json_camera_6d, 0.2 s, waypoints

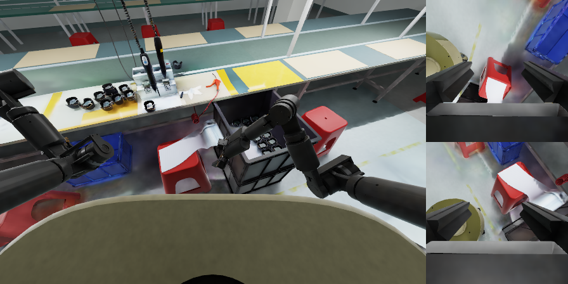R 14 65 650, -49 41 77, 23 -79 57, 78. L -602 72 650, 0 59 81, -69 -59 43, 78. Base. Camera 686, 0 -59 -81
{"right": {"position": [0.014, 0.065, 0.650], "rotation": [-0.840, -0.457, -0.292, 0.230, -0.789, 0.570], "gripper": 0.078}, "left": {"position": [-0.602, 0.072, 0.650], "rotation": [-0.728, 0.555, -0.403, -0.686, -0.586, 0.432], "gripper": 0.078}, "base": [0.000, 0.000, 0.000]}

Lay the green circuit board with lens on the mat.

{"right": {"position": [0.014, 0.065, 0.650], "rotation": [-0.840, -0.458, -0.292, 0.231, -0.788, 0.571], "gripper": 0.078}, "left": {"position": [-0.602, 0.072, 0.650], "rotation": [-0.727, 0.556, -0.403, -0.686, -0.585, 0.433], "gripper": 0.078}, "base": [0.009, 0.005, -0.018]}
